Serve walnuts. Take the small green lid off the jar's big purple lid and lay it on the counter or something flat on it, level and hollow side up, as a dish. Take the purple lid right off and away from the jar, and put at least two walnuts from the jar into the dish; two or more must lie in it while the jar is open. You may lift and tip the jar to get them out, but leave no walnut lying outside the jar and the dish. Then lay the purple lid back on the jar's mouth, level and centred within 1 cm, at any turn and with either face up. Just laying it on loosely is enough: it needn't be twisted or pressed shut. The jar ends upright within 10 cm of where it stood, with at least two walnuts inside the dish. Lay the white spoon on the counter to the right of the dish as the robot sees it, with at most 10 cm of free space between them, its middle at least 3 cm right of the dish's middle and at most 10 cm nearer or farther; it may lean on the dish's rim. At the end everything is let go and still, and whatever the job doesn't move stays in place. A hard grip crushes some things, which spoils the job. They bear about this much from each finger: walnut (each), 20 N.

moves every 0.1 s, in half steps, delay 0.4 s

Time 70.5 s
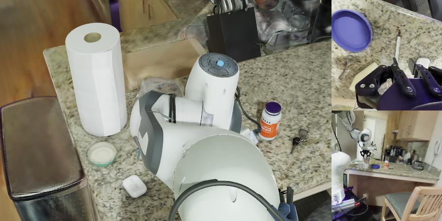C545 R513705410488598517419500441029e518603286

R500502497
hold
hold
hold
hold
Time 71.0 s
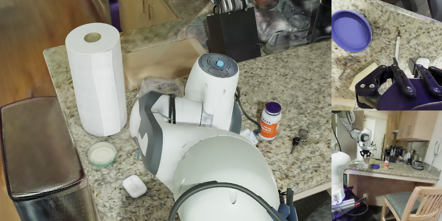C545 R513705410488598516419500441029e518603286

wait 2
R501520498498500499500
R504538495495500496500
R508570491490500494500
R509596492488500490500
R508602499489500491500
R506600505490500494500
R504580511494500498500
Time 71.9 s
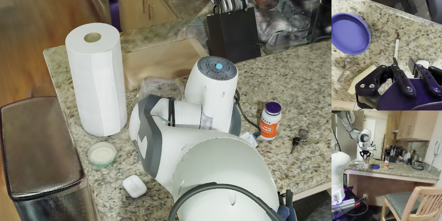C545 R514707408489598515419500441029e518603286

R504562514
R503548515
R501542514
R500530513
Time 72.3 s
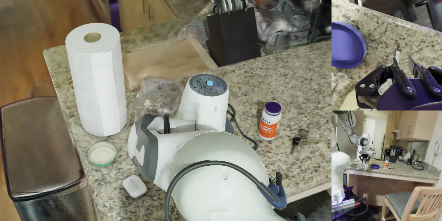C545 R515720405493599509419500441029e518602292

R498522512
R498514512
R500510513
R500510513
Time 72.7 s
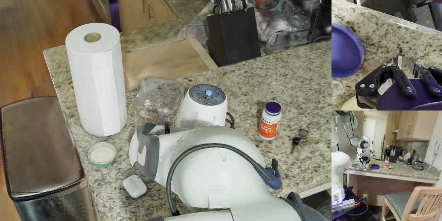C545 R515726406494599508419500442029e518602297

R500510513
R499510510
R499508507
R499508504
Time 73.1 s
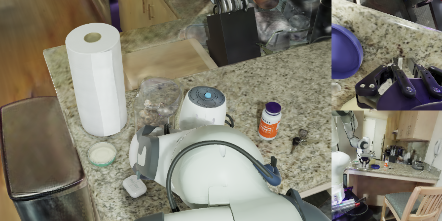C545 R515728406494599508419500442029e518602299

R499508504
R499508504
R500508503
R499508502
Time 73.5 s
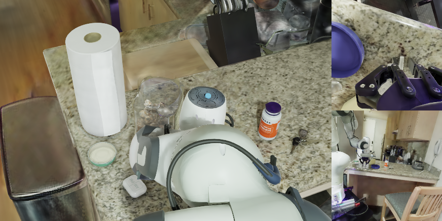C545 R515728407494599509419500442029e518602299

R499508502
R499508502
R499508502
R499508502
R500508500
R500508500
R498508499
R500508497
R500508497497498500470
R500508497497498500470
R498508496497498500473
R495510493497498500483
R493510489497498500492
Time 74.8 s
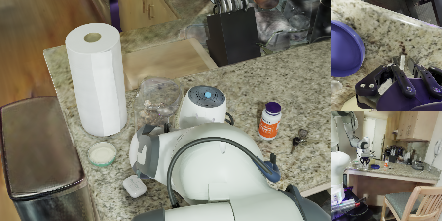C545 R515728407494599509419500442028e518602300

R493510489497498500492
R493510489497498500492
R493510489
R493510489
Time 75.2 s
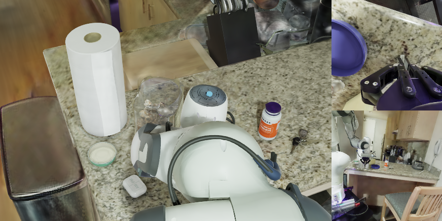C545 R516728408494599510419501442008e518602300

R493510489
R493510489
R493486489
R493464489
R493412489
R495360491497500500492
R478314482483518512492
R464288468468534523492
R447298461452552536492
R437320463443562544492
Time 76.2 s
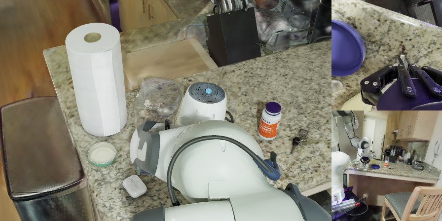C545 R515725408493600507419499441008e518602299

R435338475436568548492
R436350489432568550492
R440352507429568550492
R443348518426568551492
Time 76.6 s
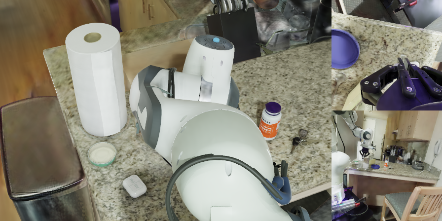C545 R509701403482598491412480457008e518602294

R452344530426566551492
R458338535428566549492
R468338544428564549492
R477338546428564549492
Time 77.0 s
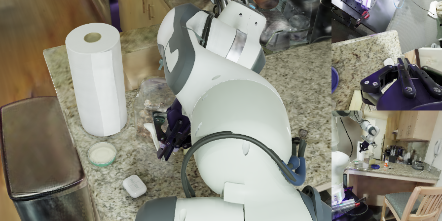C545 R499682400452583471414450501008e521602303

R493348562428562549492
R504358576428562549492
R527378608428560549492
R542396634429558550492
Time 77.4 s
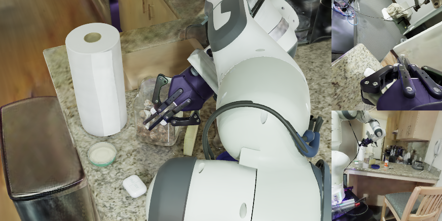C545 R492664406421553469439439549008e525604314

R560418656432556550492
R568434671433556549492
R567446654441548542492
R562450635449540536492
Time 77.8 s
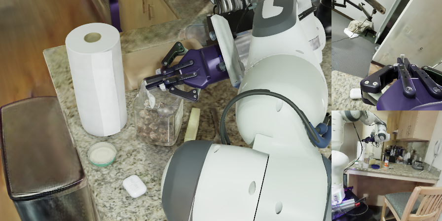C545 R493649421403522487478453585008e528606320

R547448597463530526492
R535446571473522519492
R519442537484512513492
R507442514494504508492
